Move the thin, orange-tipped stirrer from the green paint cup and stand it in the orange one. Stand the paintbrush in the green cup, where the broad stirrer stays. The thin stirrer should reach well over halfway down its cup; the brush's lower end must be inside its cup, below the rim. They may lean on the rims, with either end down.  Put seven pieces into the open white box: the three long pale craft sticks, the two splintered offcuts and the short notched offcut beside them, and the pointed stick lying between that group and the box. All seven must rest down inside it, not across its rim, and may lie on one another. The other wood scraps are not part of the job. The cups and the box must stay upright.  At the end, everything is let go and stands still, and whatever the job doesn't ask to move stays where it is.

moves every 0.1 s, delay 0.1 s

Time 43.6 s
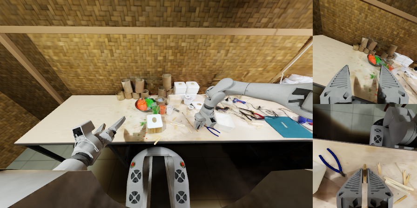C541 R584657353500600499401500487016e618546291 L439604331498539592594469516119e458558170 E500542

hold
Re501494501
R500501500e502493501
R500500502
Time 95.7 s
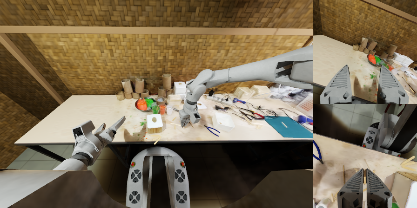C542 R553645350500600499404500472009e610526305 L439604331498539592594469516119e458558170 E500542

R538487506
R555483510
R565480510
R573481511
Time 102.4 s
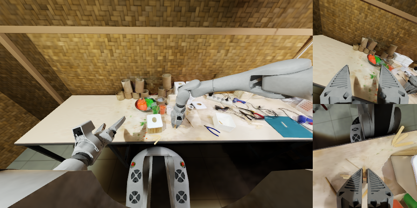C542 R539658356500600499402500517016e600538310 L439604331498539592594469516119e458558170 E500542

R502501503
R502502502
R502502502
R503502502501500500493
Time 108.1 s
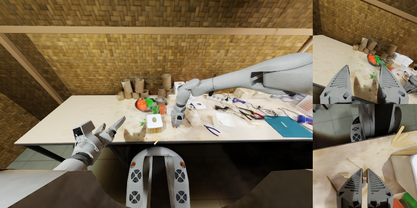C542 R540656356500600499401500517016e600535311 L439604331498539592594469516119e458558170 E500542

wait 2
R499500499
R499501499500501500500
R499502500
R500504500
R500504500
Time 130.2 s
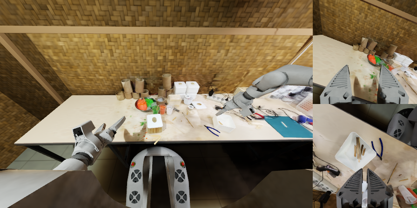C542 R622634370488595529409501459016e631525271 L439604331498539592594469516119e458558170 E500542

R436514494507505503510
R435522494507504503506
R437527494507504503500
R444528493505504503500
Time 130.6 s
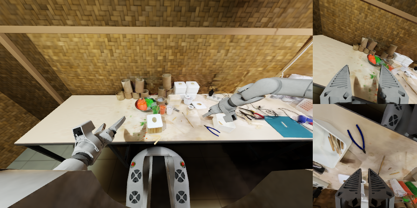C542 R594640369486590541406501467025e632529265 L439604331498539592594469516119e458558170 E500542

R450526493504503502500
R461522495503501501500
R467520494502501501500
R479514495
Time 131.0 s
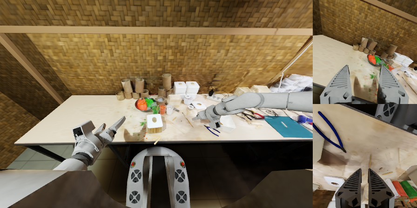C542 R579647369486587547405500470025e631531267 L439604331498539592594469516119e458558170 E500542

R486511494501500501500
R494506497
R499504497e500495504
R501502499e500494505
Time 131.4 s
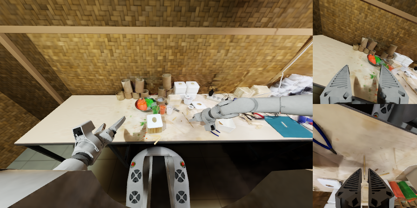C542 R574651367485587547404499471025e631532269 L439604331498539592594469516119e458558170 E500542

R501495507
R501498503
R501500500
hold
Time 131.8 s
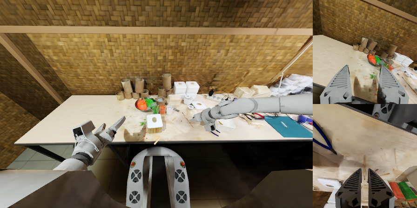C542 R574650368485586548404500471025e631531270 L439604331498539592594469516119e458558170 E500542

hold
R501507499499500499495
R501514498499500499495
R500516498499500499495
R500514498
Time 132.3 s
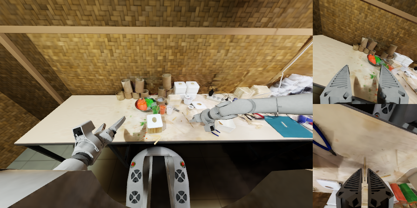C542 R574653367486587547404500471019e630531272 L439604331498539592594469516119e458558170 E500542

R500510499
R500507499
R500504499e499493507
R500503500e499492508
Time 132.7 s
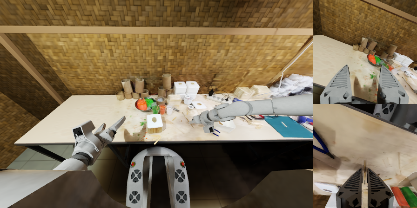C542 R575656367486587547404501471019e630531273 L439604331498539592594469516119e458558170 E500542

R500500500
R500500500
R502500497
R501498500
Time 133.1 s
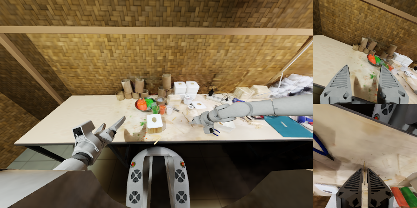C542 R574656366486587547404500471019e630531273 L439604331498539592594469516119e458558170 E500542

R501498501
hold
hold
R501500501500500499495
R501499501500500500495
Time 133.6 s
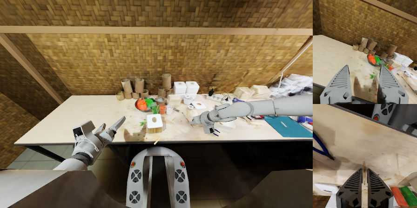C542 R575656366486587547404500471017e630531273 L439604331498539592594469516119e458558170 E500542

R500499501500500500493
R500500501500500500494
R500493500500500500495
R500485500500500500495
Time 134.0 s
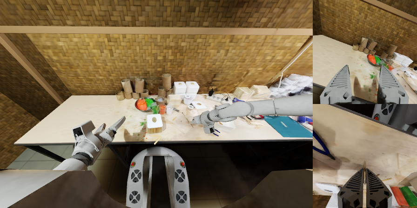C542 R575655366486587547404500471005e630530272 L439604331498539592594469516119e458558170 E500542

R501473501
R501466501e504487489
R501477501e502490494
R500486508
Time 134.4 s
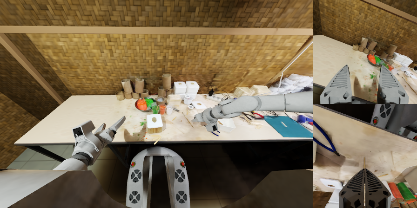C542 R575646365486587546404501470000e631528269 L439604331498539592594469516119e458558170 E500542

R500497503
hold
hold
R499506500500500500519
R499510501500500500519
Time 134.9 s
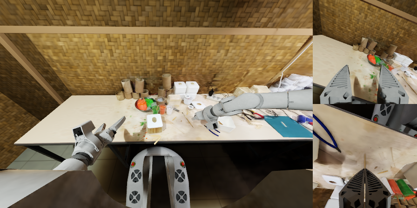C542 R575644366486587547404501471002e631527269 L439604331498539592594469516119e458558170 E500542

R499519502500500501514
R498524503
R498520503e496497517
R498513502e496495515
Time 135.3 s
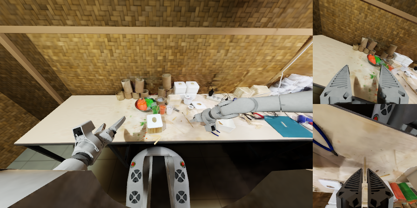C542 R575651367486587547404500471018e630528272 L439604331498539592594469516119e458558170 E500542

R498507504
R498506504
R499508500
R499506500
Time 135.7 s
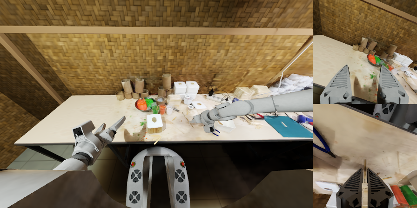C542 R575655367486587547404500470018e629527275 L439604331498539592594469516119e458558170 E500542

R498503501
R498502501
R498501502e498496506
R498501502e498495506
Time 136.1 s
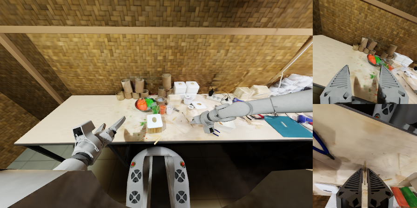C542 R575656367486587547404500471018e629527276 L439604331498539592594469516119e458558170 E500542

R498499504500500501495
R499500502500500501495
R500500501500500500493
R500500501500500500495
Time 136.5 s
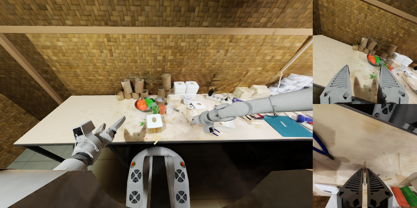C542 R574656367485587547404500470012e629526277 L439604331498539592594469516119e458558170 E500542

R500500501500500500495
R500500500500500500495
R500500500500500500495
R500500501
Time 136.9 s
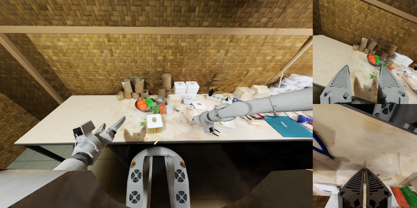C542 R574656367485587547404500470004e629526277 L439604331498539592594469516119e458558170 E500542

R500501501
R500501500500500500506
R500493500
R500486500
R501474500
R501466500
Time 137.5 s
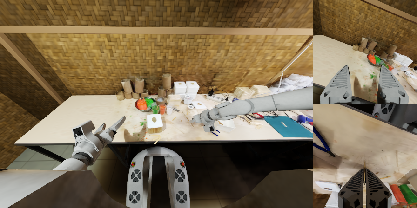C542 R574651367485587547405500470004e630524275 L439604331498539592594469516119e458558170 E500542

R500476502
R501490503
hold
R501501498
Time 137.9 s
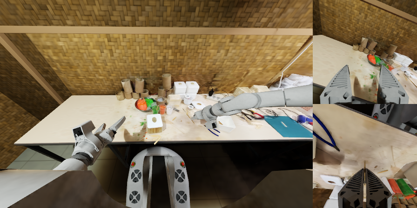C542 R574645368485587548405500470004e631522272 L439604331498539592594469516119e458558170 E500542

R501501498
R501502498
R500501498
hold
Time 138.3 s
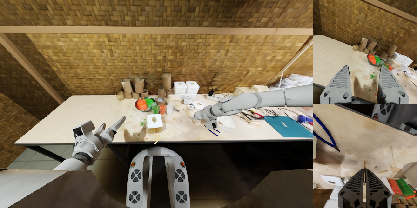C542 R574645368485587547404500470004e631522272 L439604331498539592594469516119e458558170 E500542

hold
hold
hold
R497497500499502501500
R494493500498504503500
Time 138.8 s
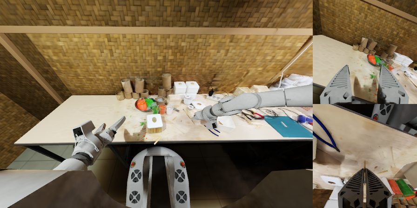C542 R574645367485587547404499471004e631522272 L439604331498539592594469516119e458558170 E500542

R487483502495508506500
R481475502493512508500
R473465503491516511500
R468460501489520513500
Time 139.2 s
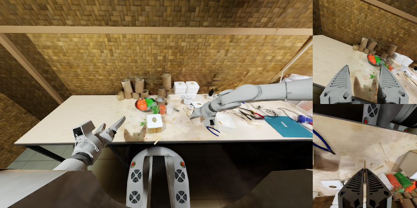C542 R568638366483590541402487487004e630520274 L439604331498539592594469516119e458558170 E500542

R465455502488522514500
R464453503488522515500
R465452505488523515500
R466453505488524514500
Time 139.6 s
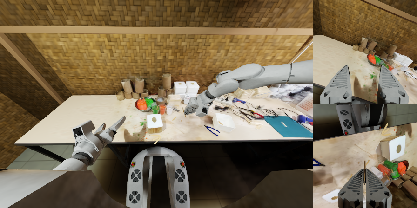C542 R553621364474592529408467522004e629516279 L439604331498539592594469516119e458558170 E500542

R466454505488524514500
R465454505488524515500
R465459508488524515500
R465462509487524515500
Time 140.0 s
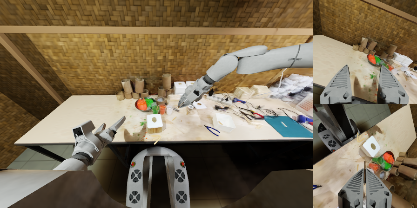C542 R538602364462590522431457558004e627511282 L439604331498539592594469516119e458558170 E500542

R466469513487524514500
R467475517487524514500
R465483521486524514500
R465488525486524514500
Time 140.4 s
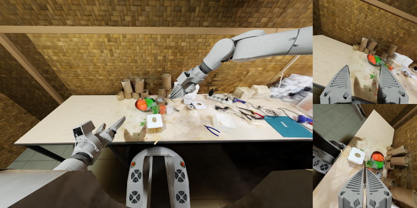C542 R522589368449584519466460585004e623508288 L439604331498539592594469516119e458558170 E500542

R465497531486525514500e483512527
R464503534486525514500e481519529
R466516534485524514500
R465518536485523514500
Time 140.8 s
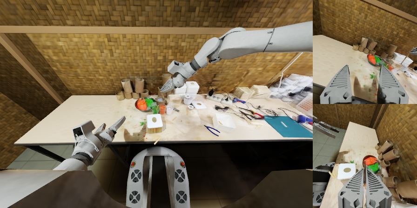C542 R507584381438575523506475597004e616511298 L439604331498539592594469516119e458558170 E500542

R468516534487520512500
R471516530489517511500
R478523523491514508500
R484532516493510506500
